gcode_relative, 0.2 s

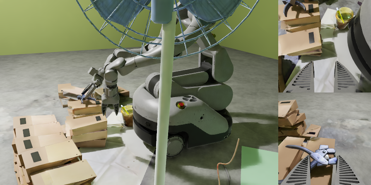R 627 -351 280, 69 6 -72, 10 -100 1, 83. L 526 34 284, -5 -41 -91, -98 21 -4, 68. Camera 834 1425 936, -32 -88 -34, -94 34 0

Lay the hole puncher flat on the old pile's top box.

T1 G91 G1 X-0.1 Y1.4 Z0.0 A0.3 B0.0 C0.1 S72.3
T2 G91 G1 X-0.3 Y0.0 Z-0.3 A0.0 B0.0 C0.0 S70.1
